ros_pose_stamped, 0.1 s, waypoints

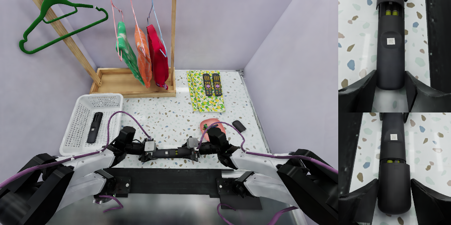R 155 -54 37, -3 92 -40, 100 4 4, 51. L 148 95 22, -1 -89 -45, -99 -5 11, 46. Camera 29 26 703, 47 0 -88, 1 -100 0
right_pose: {position: {x: 0.1554, y: -0.0536, z: 0.0365}, orientation: {x: -0.571, y: -0.611, z: -0.389, w: 0.386}}
right_gripper: {position: 0.0505}
left_pose: {position: {x: 0.1479, y: 0.0949, z: 0.0217}, orientation: {x: 0.636, y: -0.567, z: 0.346, w: 0.393}}
left_gripper: {position: 0.0465}

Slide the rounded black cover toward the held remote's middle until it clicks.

right_pose: {position: {x: 0.1566, y: -0.0536, z: 0.0361}, orientation: {x: -0.570, y: -0.619, z: -0.384, w: 0.380}}
right_gripper: {position: 0.0094}
left_pose: {position: {x: 0.1479, y: 0.0949, z: 0.0217}, orientation: {x: 0.636, y: -0.567, z: 0.348, w: 0.391}}
left_gripper: {position: 0.0003}
